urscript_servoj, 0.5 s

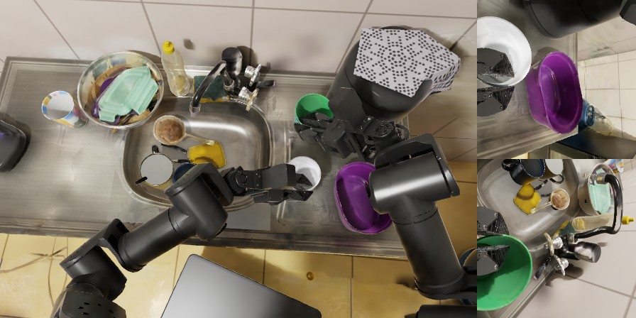R joints -57 -16 48 -89 -14 59 46, 564 83 180, 24 68 -69, 95 -29 5, 10. L joints -11 26 -27 -122 0 52 -41, 445 -1 90, 39 -72 -58, -90 -43 -7, 9. Camera 198 87 969, 27 12 -96, 40 -92 0
servoj([-0.9864, -0.2709, 0.8329, -1.5561, -0.2524, 1.0221, 0.8082]) # right
rq_move(227) # right
servoj([-0.1854, 0.4541, -0.4712, -2.1291, -0.0023, 0.9074, -0.7226]) # left
rq_move(229) # left

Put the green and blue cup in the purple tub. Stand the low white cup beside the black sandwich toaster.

servoj([-0.8570, -0.6890, 0.7812, -1.8224, -0.3263, 0.7951, 1.0442]) # right
rq_move(255) # right
servoj([0.2915, 0.6533, -0.0125, -2.3336, 0.1140, 0.7176, -0.7893]) # left
rq_move(255) # left
